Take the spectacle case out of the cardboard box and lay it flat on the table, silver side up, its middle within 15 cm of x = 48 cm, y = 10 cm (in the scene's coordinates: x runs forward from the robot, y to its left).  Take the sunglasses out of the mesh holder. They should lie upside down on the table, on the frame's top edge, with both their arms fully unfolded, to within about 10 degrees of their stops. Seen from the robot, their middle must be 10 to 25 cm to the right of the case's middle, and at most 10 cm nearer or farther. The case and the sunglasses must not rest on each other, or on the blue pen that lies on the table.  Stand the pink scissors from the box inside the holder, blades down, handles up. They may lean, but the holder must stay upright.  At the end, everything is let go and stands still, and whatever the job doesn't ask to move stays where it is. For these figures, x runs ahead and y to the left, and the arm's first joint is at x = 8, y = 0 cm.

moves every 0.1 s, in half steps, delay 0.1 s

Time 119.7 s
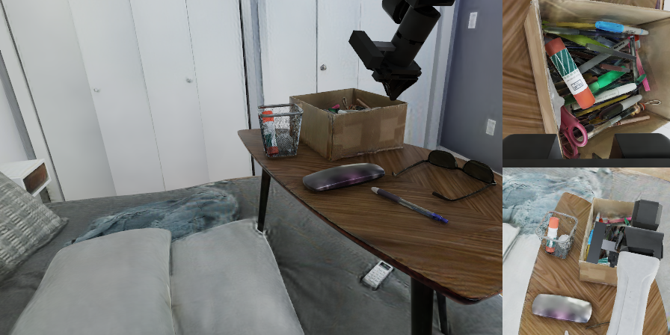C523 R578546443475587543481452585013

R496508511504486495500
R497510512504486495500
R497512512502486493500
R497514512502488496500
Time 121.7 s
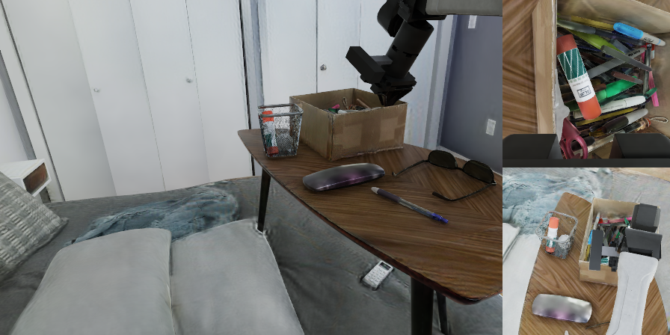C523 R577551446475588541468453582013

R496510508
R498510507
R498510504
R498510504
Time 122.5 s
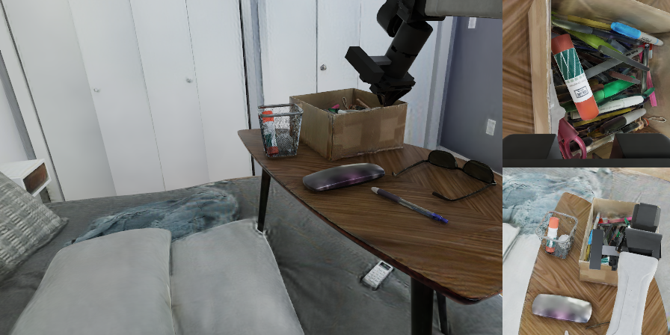C523 R577551447474587542468452582013

R500510500
R499510498
R499510498
R499510496
R501510494
R501510494
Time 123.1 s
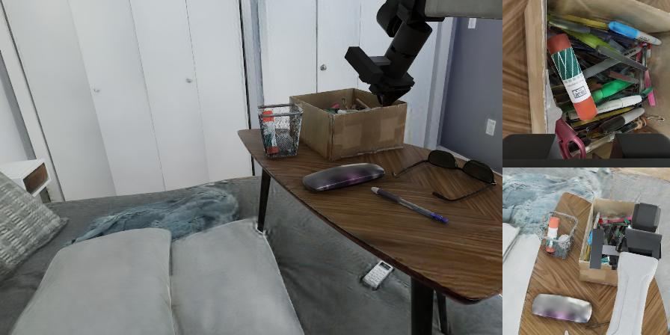C523 R577551448474587543469451581013

R501510494
R501510494
R500508493
R500508493
R500504493
R498500494
R498498494
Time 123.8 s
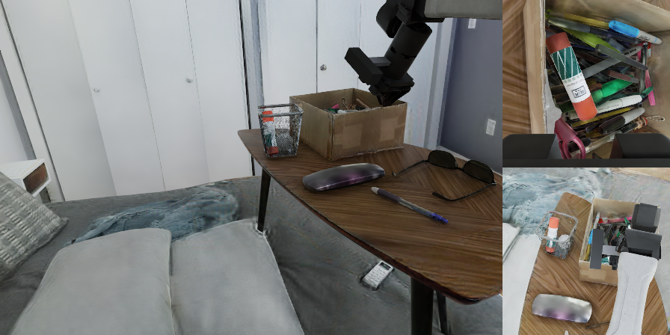C523 R577552448475587543469451581013

R499494496
R498492497
R495494496
R494496495
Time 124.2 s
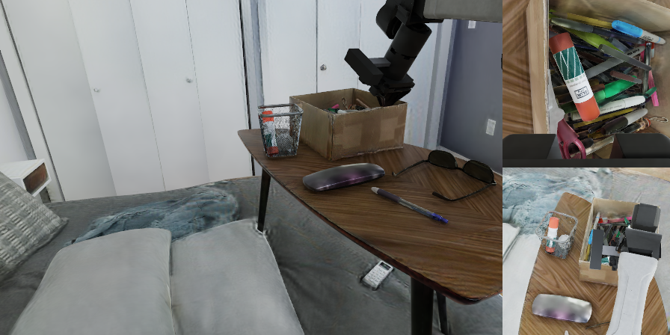C523 R577552448475587542469452582013

R495498494
R496500491
R494502489
R495502486
R495504486
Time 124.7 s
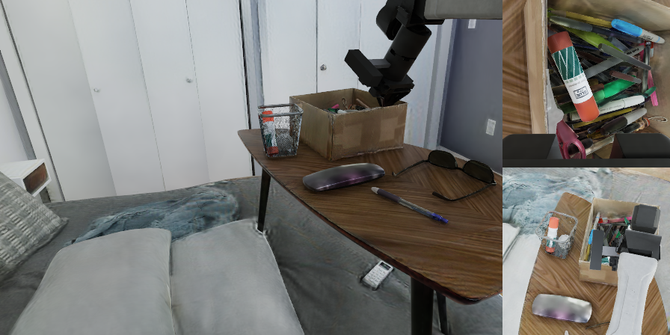C523 R577552448475587543469451581013

R496504485
R496504485
R498504487
R498504487
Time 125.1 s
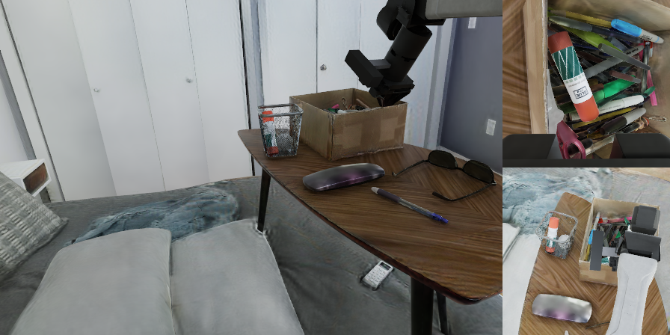C523 R577552448475586544469450581013

R498504487
R498504487
R498504487
R498504487
R497500490
R498498491
R498494494
R497486502
R497486502
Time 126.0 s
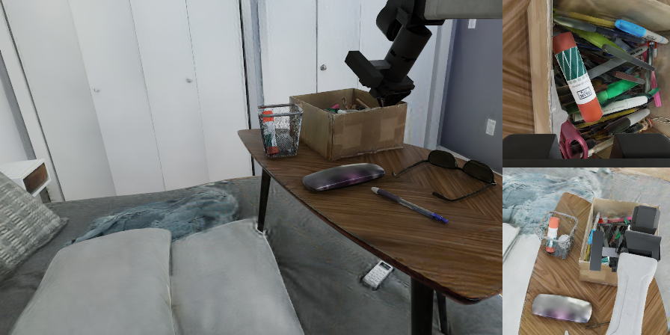C523 R577553447475587542468452582013

R497486502
R496486501
R496486501
R497486500
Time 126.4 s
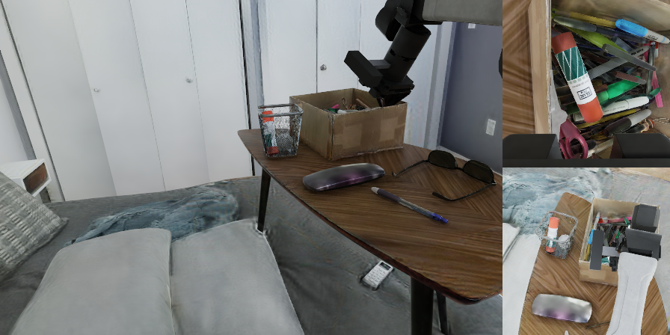C523 R577553447475588541468453582013

R498486501
R497486500
R497488500
R499490498
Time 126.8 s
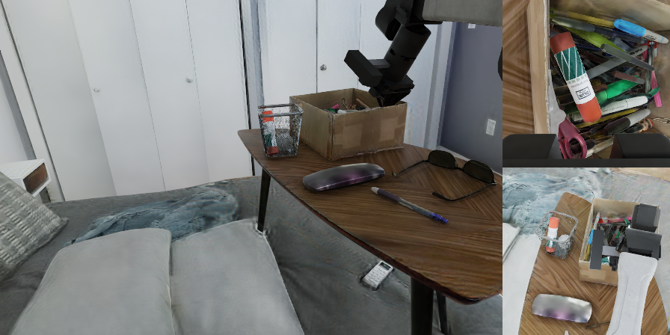C523 R577553448475588541469453582013

R499490498
R499492498
R499490498
R499490498
R499490498
R499490498
R499492498
R499492498
R499492498
R499492498
R499492498
R499492498
R499492498
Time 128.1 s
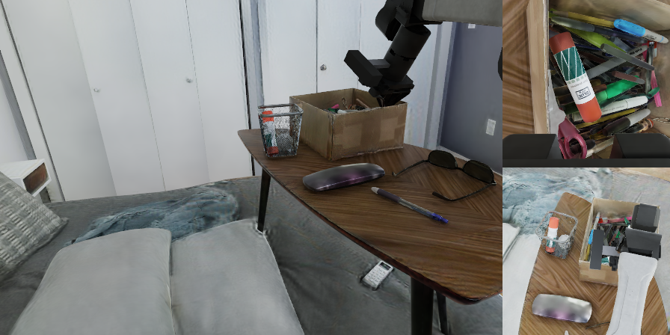C523 R577553448475588541469453582013

R500492500
R498492501
R498492501
R498496501
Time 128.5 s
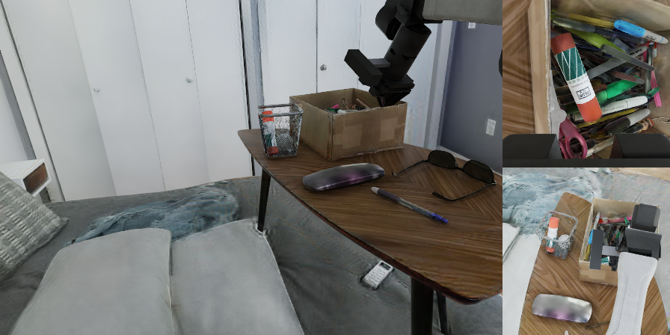C523 R577553447475588541469453582013

R500496503
R501496502
R500496503
R498498501
R496498501501502502500
R494500499501504502500
R493504498
R494508495497504502500
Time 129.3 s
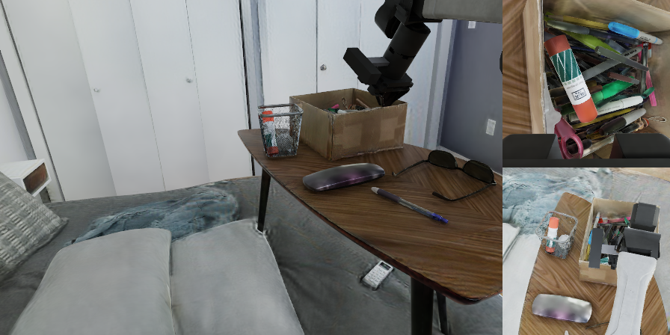C523 R576551448475587543470451582013

R496514495496506501500
R498514497496506501500
R498514497496506501500
R497516500
